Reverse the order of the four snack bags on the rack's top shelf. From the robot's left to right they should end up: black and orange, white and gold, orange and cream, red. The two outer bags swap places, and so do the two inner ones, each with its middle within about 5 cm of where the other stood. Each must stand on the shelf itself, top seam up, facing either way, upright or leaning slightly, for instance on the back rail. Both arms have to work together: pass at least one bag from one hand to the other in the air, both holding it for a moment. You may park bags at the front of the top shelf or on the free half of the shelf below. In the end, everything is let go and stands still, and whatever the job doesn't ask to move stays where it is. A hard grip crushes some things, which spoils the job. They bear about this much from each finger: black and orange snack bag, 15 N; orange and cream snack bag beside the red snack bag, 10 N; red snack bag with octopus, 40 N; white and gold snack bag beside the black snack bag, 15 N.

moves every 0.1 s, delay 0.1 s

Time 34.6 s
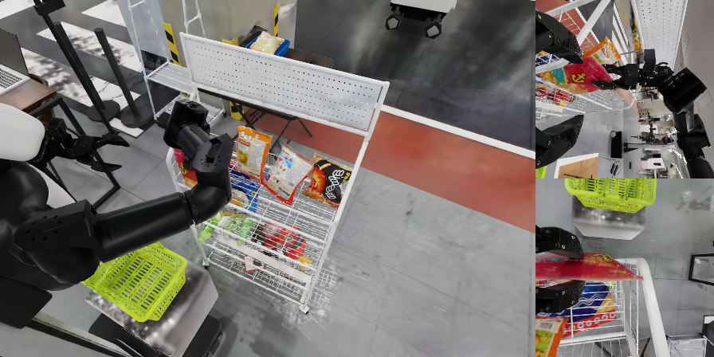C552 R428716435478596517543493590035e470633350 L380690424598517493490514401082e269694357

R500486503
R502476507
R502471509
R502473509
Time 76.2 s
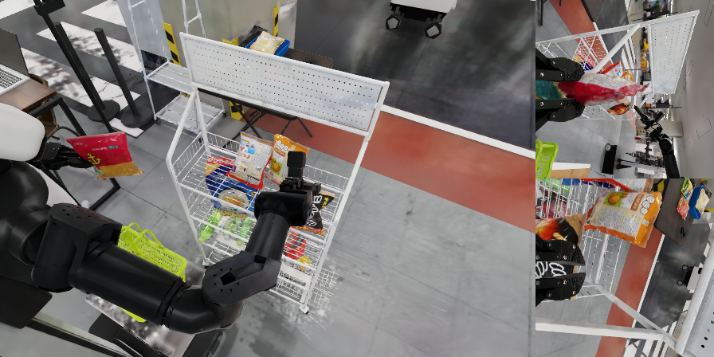C552 R540706403541564564591471470013e480637289 L353693424598517507507503400016e253677341

R498498498488487497510
R498498498489487497514
R498499498489486497510
R498499497488486497514
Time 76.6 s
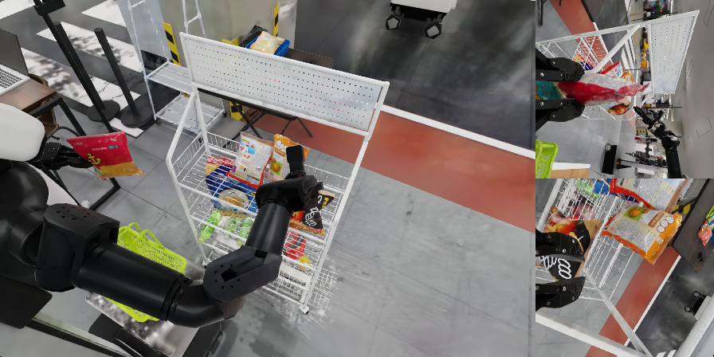C552 R539706402531575559593464498030e480637293 L353693424598517507507503400016e253677341

R497500497488486497510
R498499498488487497514
R498500497488487497510
R497499498488486497514
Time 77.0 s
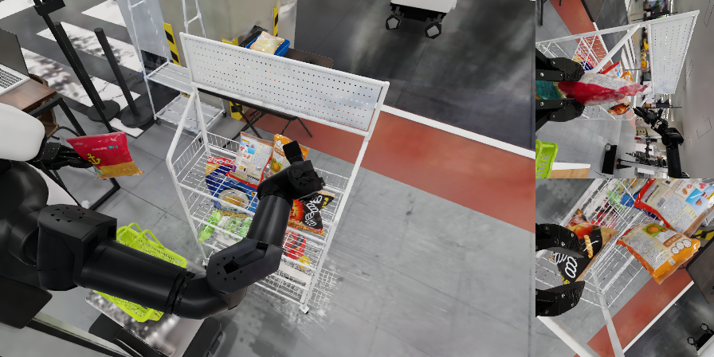C552 R538707400523584550589462523044e481638297 L353693424598517507507503400016e253677341

R498500497488486497510
R498500498488486497514
R498500497488486497510
R498500497488487496514
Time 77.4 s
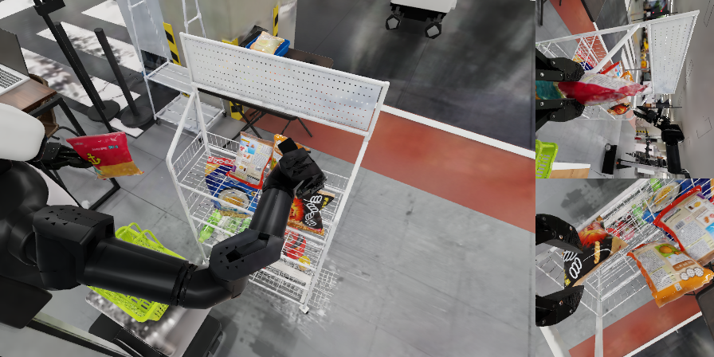C552 R537707399518591538580464548059e482638302 L353693424598517507507503400016e253677341

R498500496488487496510
R497500496488486497514
R499500496487486497510e500504515
R499500496487487497514e499504517
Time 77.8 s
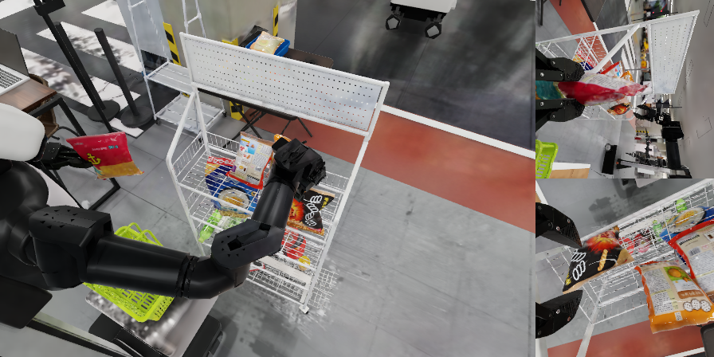C552 R536708397516596525567471568074e482638307 L353693424598517507507503400016e253677341

R498500497488487498510
R499500496488486497514
R500499496488486497510
R498500496489489497512
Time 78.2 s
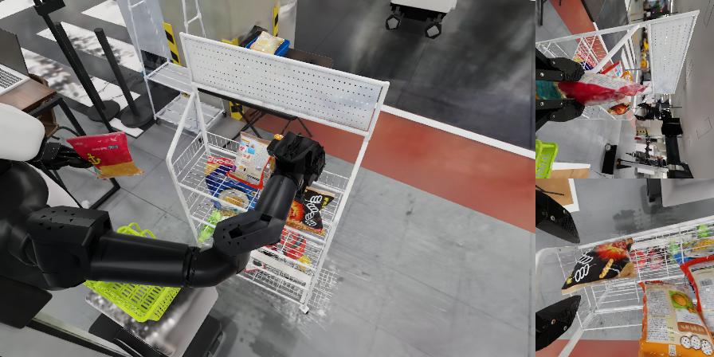C552 R535708395516598511550482585088e482638314 L353693424598517507507503400016e253677341

R500499497491491498508
R500499498495495499505
R501498499
R501499498
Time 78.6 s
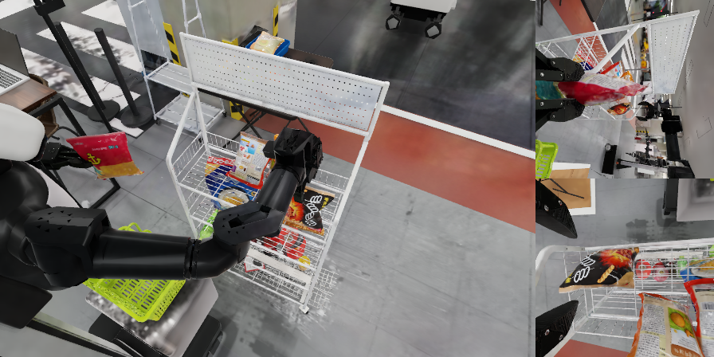C552 R535708395518598505543487589096e481638317 L353693424598517507507503400016e253677341

R500499498
R500499498
hold
hold
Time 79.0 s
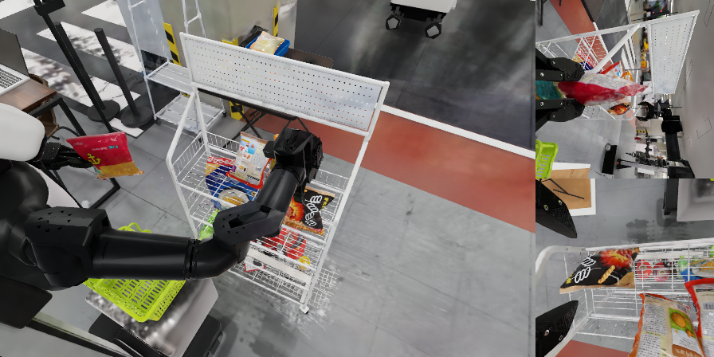C552 R535708395518598505543488589096e481638317 L353693424598517507507503400016e253677341

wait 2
R500513501499498500500
R501526502499496500500
R500537503498494501500
R501540501497494501500
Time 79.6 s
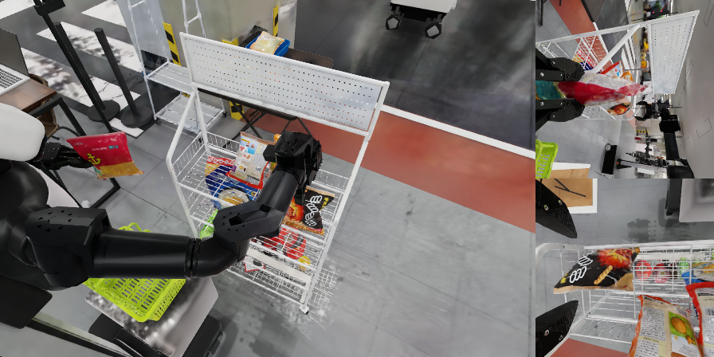C552 R535714396518598505540488591096e481640319 L353693424598517507507503400016e253677341

R501540502498495501500
R501540502498495501500
R501525500498497501500
R500521500498497501500
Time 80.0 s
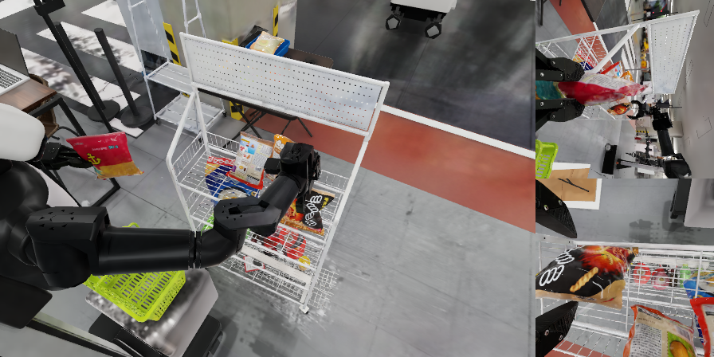C552 R535729397516599503532492594096e478644327 L353693424598517507507503400015e253677341

R502524502499497500500
R498513495500498501495
R495498486500499503495
R498489486501500504495
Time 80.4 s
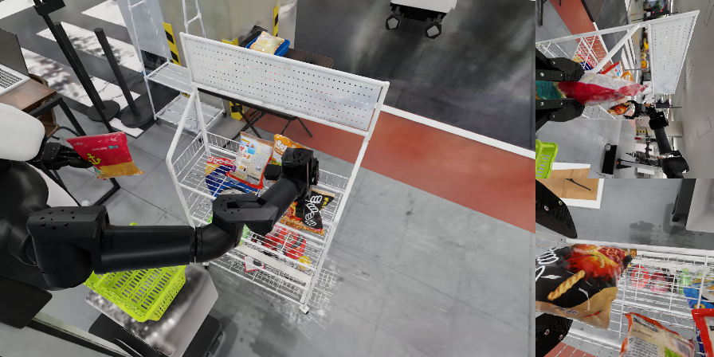C552 R535734396515599503529493595095e477646329 L353693424598517507507503400015e253677341

R497491492502500504492
R496491495502500503491
R497491494501500503491
R497492495501499503491
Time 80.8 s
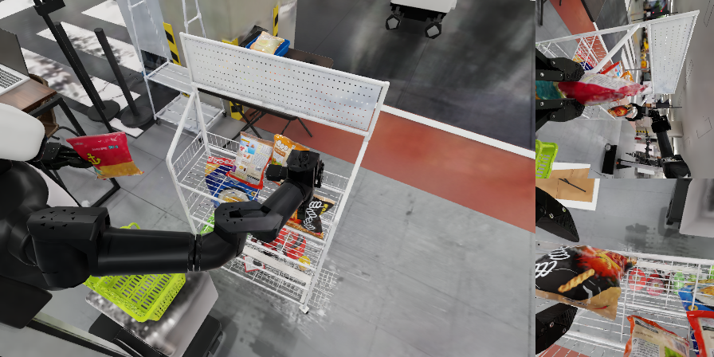C552 R534729392509599504530493595084e479644323 L353693424598517507507503400015e253677341

R498493495501499503491
R499492494501500503491
R498492494501500503491
R498493493501500503491
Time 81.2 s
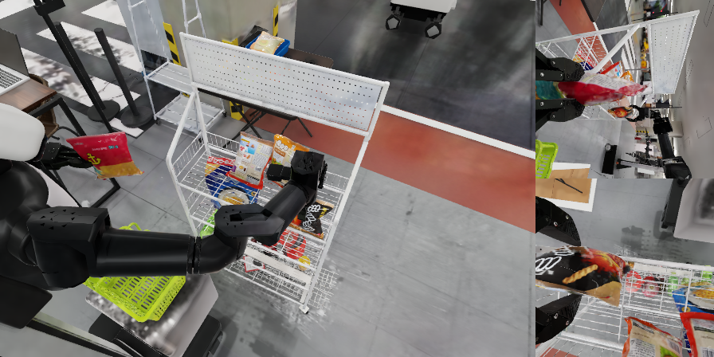C552 R533727389506600505529493595075e480643321 L353693424598517507507503400015e253677341

R497494493501500504491
R498496496501500502491
R501497498501500500491
R500498500501500500491
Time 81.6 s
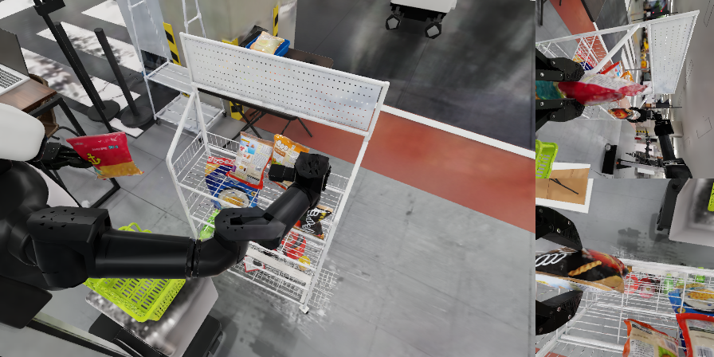C552 R532725387502600506529493595063e480642319 L353693424598517507507503400015e253677341

R500499501500500500491
R500500501500500500491
R500500501500500500491
R500500501500500501491
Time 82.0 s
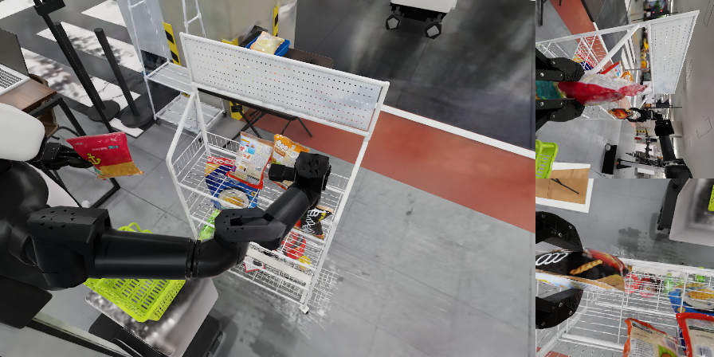C552 R532724387502600506529493595058e480642319 L353693424598517507507503400015e253677341

R499500501500500501491
R499499500500500500491
R500499500500500500495
R501489502500500500495
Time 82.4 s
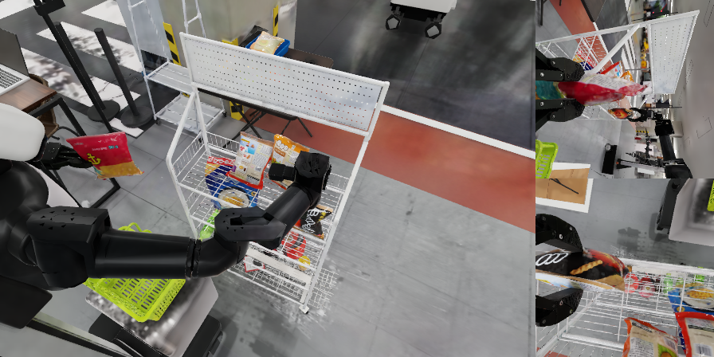C552 R532724387502600506529493595055e480642319 L353693424598517507507503400015e253677341

R502478505500500500495
R503472508501500500506
R503473509
R502484506
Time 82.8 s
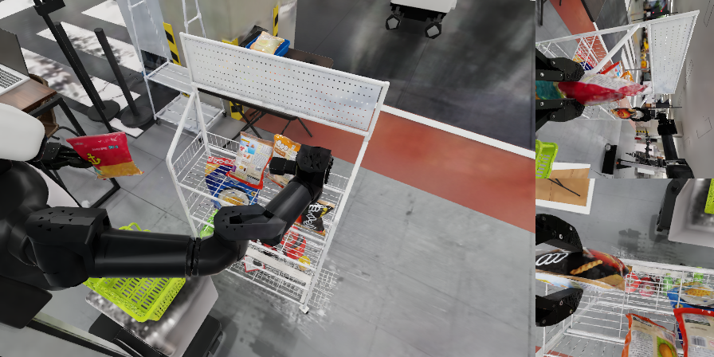C552 R533717388502600506529494595055e481640320 L353693424598517507507503400016e253677341

R501493504
R500498501
R500498501
R500498501
hold
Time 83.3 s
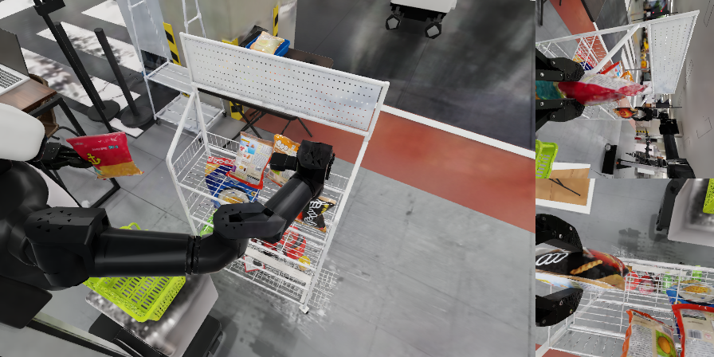C552 R533714389502600506529493595055e481639320 L353693424598517507507503400016e253677341

hold
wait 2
R488498509
R476496517501501500500
R479498514
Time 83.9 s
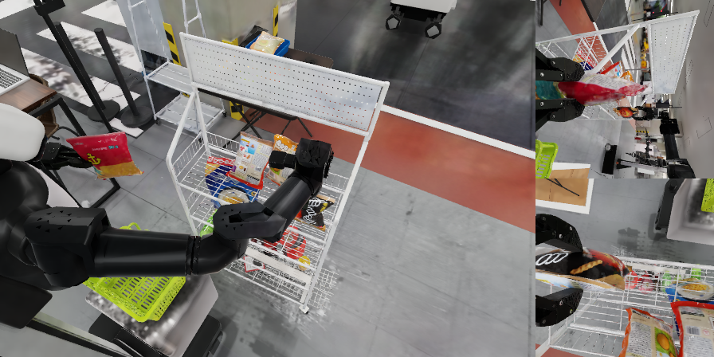C552 R529713393502600507531492595055e481639319 L353693424598517507507503400016e253677341

R480499511
R476498514501501499500
R467496522
R477498514
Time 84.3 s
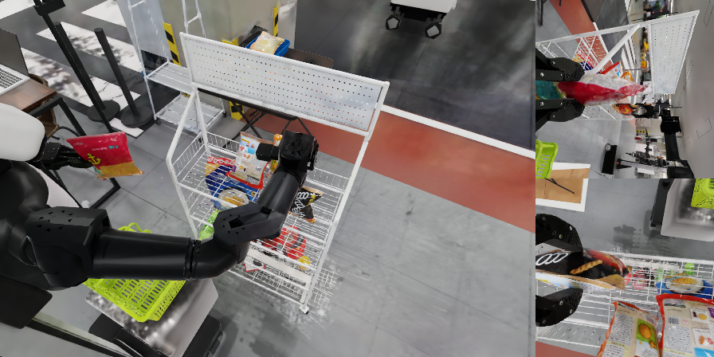C552 R522711398503600508531491595055e481639317 L353693424598517507507503400016e253677341

R478499513501500500500
R474499515
R467498519501500500500
R477499513
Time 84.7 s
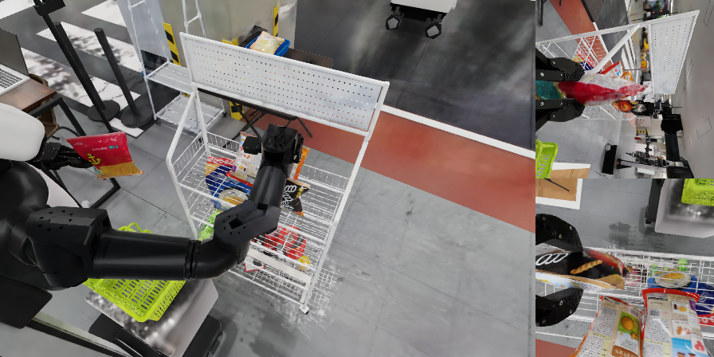C552 R510710406503599510533489594055e481639318 L353693424598517507507503400016e253677341

R476500512
R472501514500501499500
R464501518
R475501511
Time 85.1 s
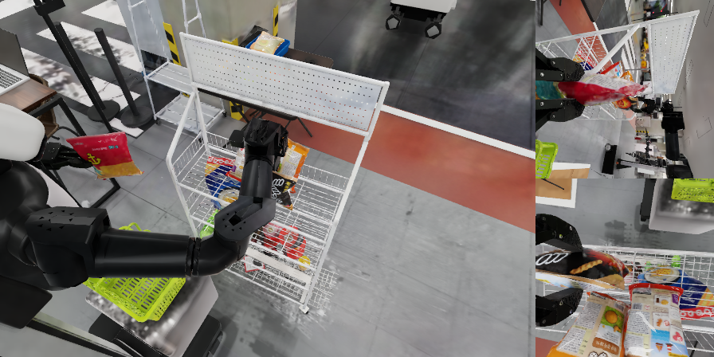C552 R500709412504599511533488594055e480640320 L353693424598517507507503400016e253677341

R476502510501500500500
R472502512
R463503516
R475502511500500499500
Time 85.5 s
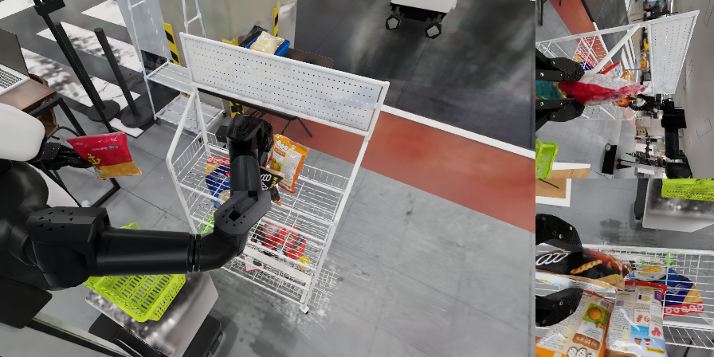C552 R491709416504599512534487593055e480642323 L353693424598517507507503400016e253677341

R476502510
R472502512501501500500
R464502516
R476502511
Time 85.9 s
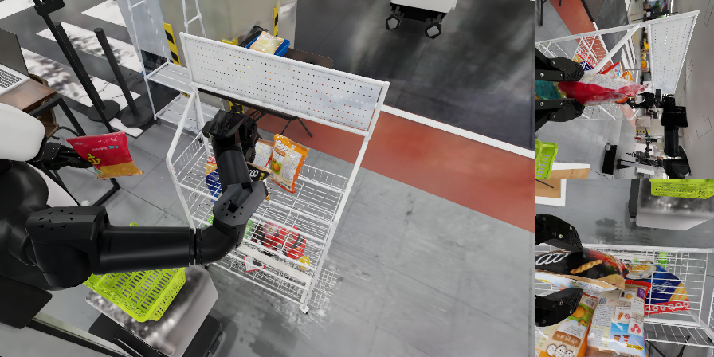C552 R480709421505599513535486593055e478643329 L353693424598517507507503400016e253677341

R476502510500500499500
R472501512
R463501516501499500500
R476501511
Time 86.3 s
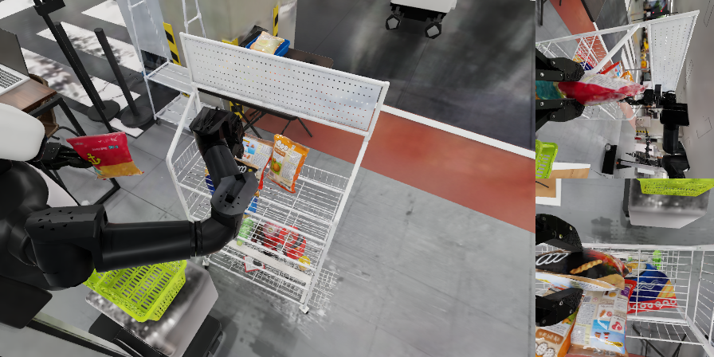C552 R467710427505599514536485592055e475645336 L353693424598517507507503400016e253677341

R478501510501500499500
R473500513
R463501516501500500500
R476501511
